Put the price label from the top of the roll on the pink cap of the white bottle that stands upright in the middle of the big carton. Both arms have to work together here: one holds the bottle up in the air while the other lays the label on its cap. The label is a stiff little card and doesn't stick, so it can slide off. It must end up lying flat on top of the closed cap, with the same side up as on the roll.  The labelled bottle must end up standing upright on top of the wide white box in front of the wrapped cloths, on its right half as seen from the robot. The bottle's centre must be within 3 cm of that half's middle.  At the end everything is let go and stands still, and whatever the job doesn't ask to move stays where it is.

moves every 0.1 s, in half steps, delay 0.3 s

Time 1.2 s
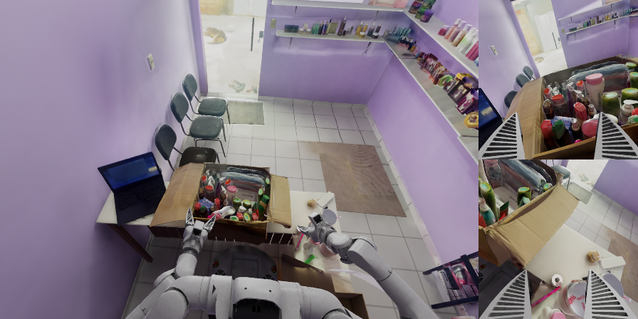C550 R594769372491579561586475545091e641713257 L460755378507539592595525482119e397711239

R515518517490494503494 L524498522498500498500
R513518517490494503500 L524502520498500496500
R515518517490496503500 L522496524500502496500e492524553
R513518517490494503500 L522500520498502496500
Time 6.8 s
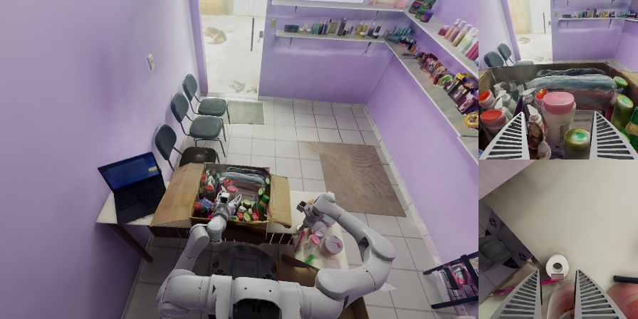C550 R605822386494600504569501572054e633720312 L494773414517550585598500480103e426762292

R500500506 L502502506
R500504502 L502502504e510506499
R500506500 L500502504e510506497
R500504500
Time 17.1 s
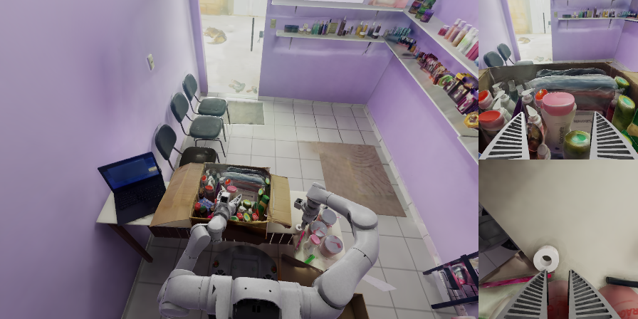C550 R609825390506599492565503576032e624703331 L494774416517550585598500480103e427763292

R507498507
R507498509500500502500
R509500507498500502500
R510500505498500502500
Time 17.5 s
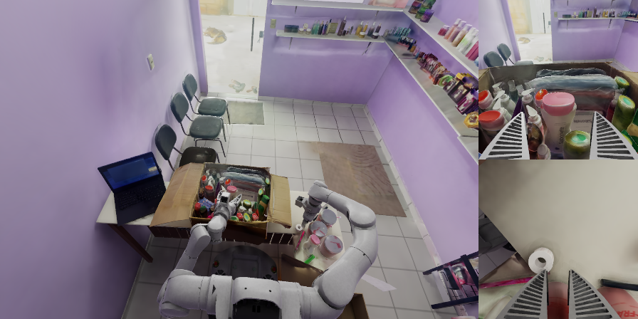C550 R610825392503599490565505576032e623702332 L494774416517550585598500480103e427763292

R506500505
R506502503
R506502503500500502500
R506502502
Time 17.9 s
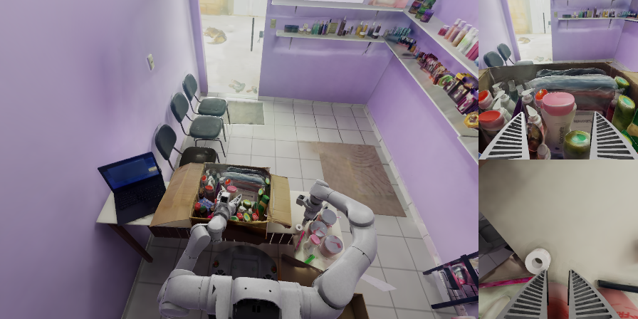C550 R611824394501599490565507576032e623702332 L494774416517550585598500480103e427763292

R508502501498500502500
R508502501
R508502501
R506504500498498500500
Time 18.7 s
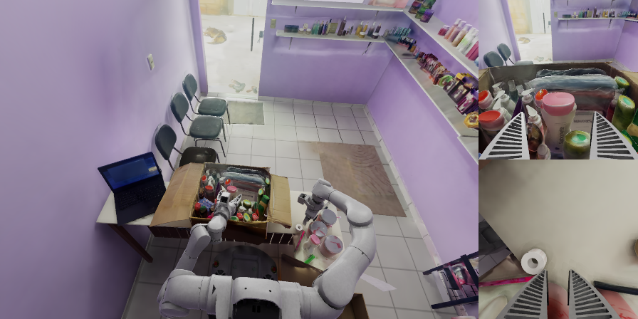C550 R612824396499599489564509576032e622702333 L494774416517550585598500480103e427763292

R506504498
R504504498
R504504496
R504502496
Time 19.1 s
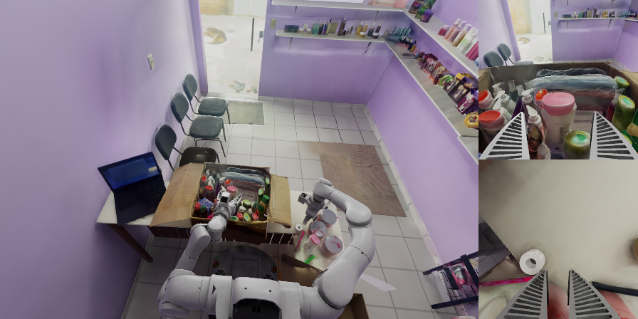C550 R612824396497599489564510576032e622702333 L494774416517550585598500480103e427763292

R502502498
hold
hold
hold
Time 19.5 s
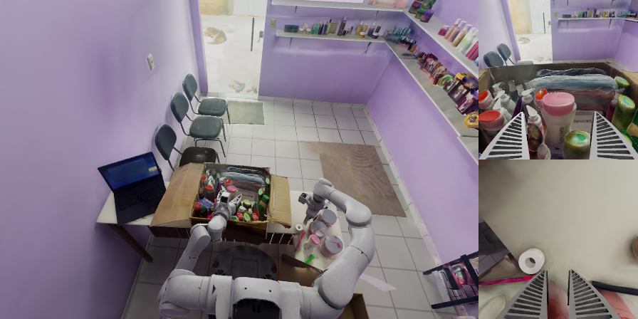C550 R613824396498599489564510576032e622703333 L494774416517550585598500480103e427763292

hold
R495500490502496498500
R490500479504494496500
R488498473504494496500
R486496473506496498500
R491496483
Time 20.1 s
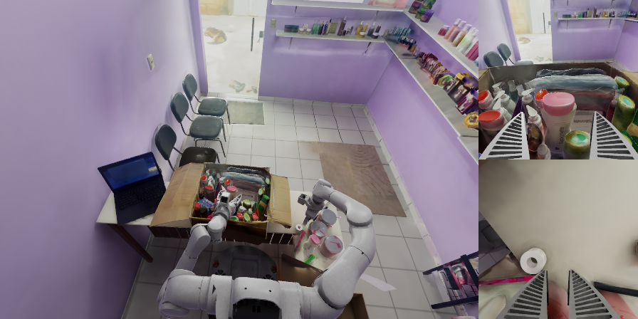C550 R612825395499599489563509577032e623702332 L494774416517550585598500480103e427763292

R489496483504496500500
R484496481504494498500
R482496475504494498500
R484496477504496500500
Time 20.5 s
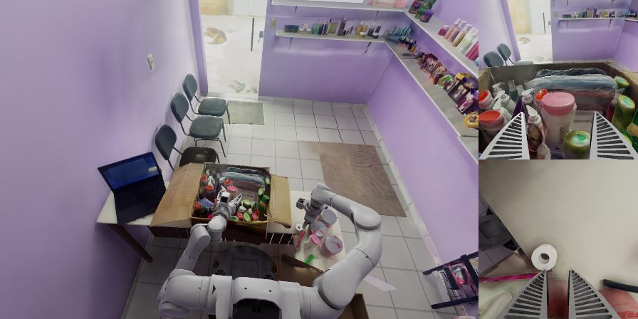C550 R610825390502600492560505580032e627701328 L494774416517550585598500480103e427763292

R489508487
R496518498
R498524498
R496514500
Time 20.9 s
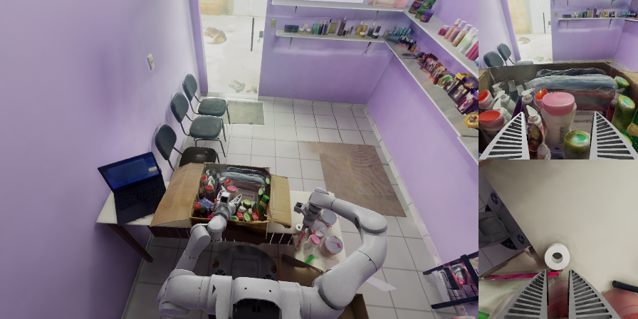C550 R607825386503600495557502582032e629700325 L494774416517550585598500480103e427763292

R492506503502500504500
R489500509507500507500
R487500507507500507500
R489500507504500506500
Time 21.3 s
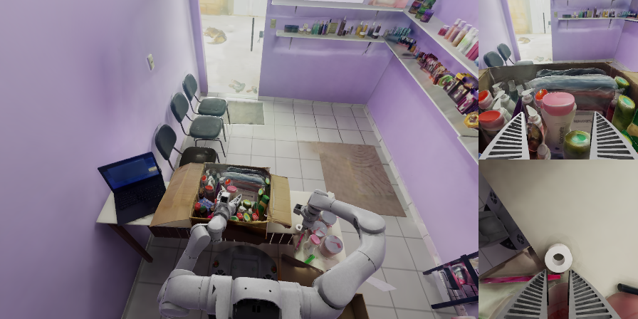C550 R607829385503600495557502582032e629702325 L494774416517550585598500480103e427763292

R490500505
R494498502
R500496498498500498536
R506494496498500496536
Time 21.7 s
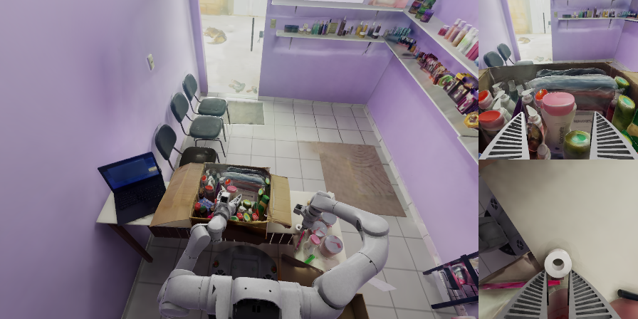C550 R606829386499600498557502582032e631702323 L494774416517550585598500480103e427763292

R508494497498502496519
R508496503
R507498507
R507498509502500500500
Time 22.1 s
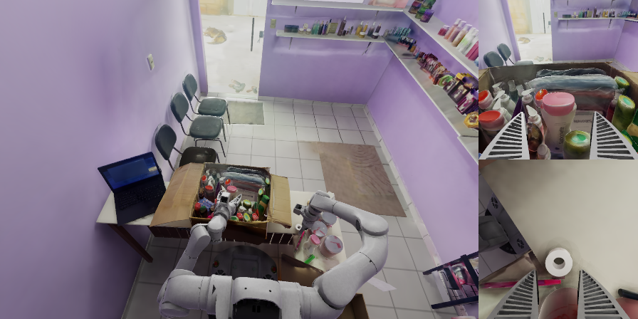C550 R606829386500600497556502582066e630702323 L494774416517550585598500480103e427763292

R507498509
R507498509
R505498510
R505498510502500500500
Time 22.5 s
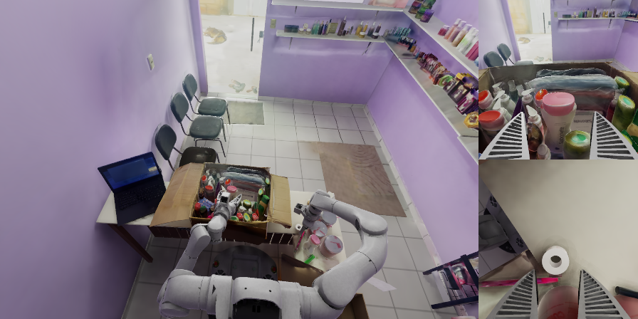C550 R607829387501600497557502582067e630702324 L494774416517550585598500480103e427763292

R505498508
R505500508
R505500508
R502500506502500500500
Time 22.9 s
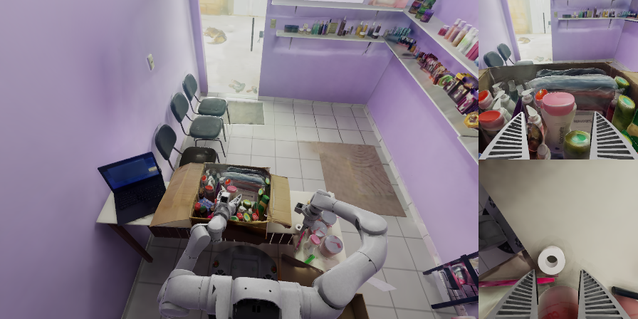C550 R608829388501600498557501582067e630702324 L494774416517550585598500480103e427763292

R502500504e503508494
R502500504
R504502498
R506500502
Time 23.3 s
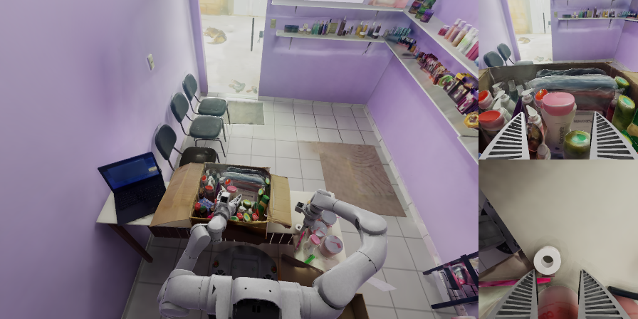C550 R609828390501600499557500582067e630702324 L494774416517550585598500480103e427763292

R504500506502500500500
R502500506
R502500506
hold
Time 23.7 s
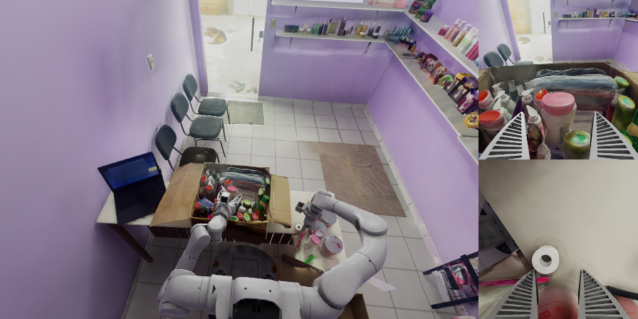C550 R609829390501600499557500582067e630703323 L494774416517550585598500480103e427763292

hold
hold
hold
hold
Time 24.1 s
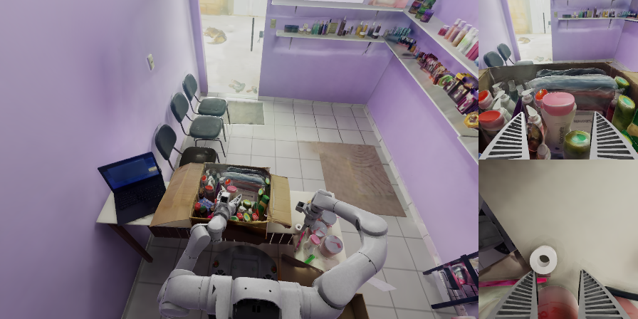C550 R610829391501600500557500582067e630703323 L494774416517550585598500480103e427763292

R495500492
R491500487
R489498483496502500500
R489498485
R489498487
R489498487498500500500
R491498487
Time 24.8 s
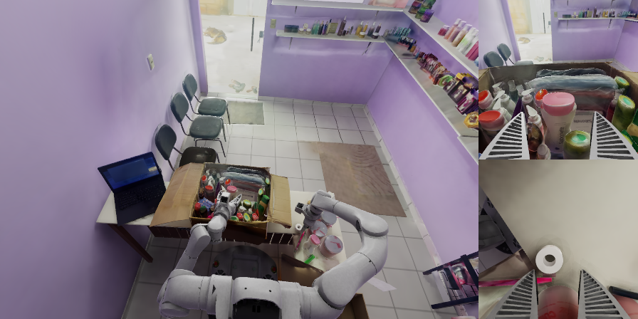C550 R608829388501600499557500582067e630703323 L494774416517550585598500480103e427763292

R493498493
R494498500500500502495
R492498505502500506495
R491498507504500506495
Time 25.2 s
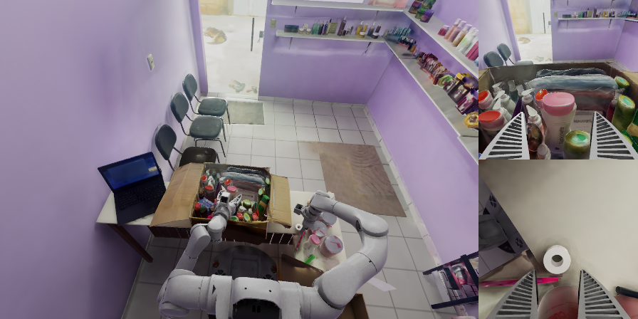C550 R607829386501600498557501582067e631703323 L494774416517550585598500480103e427763292

R493498507504500506495
R490498505502500506495
R492498503502500504500
R494500504
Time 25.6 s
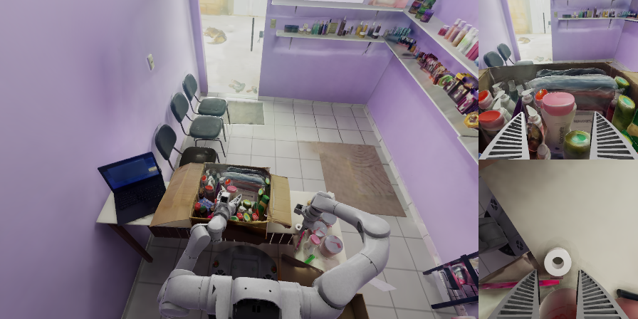C550 R606829387498600499556502583060e631703321 L494774416517550585598500480103e427763292

R494500504502500504500
R492500505
R494498504502502504500
R494498504
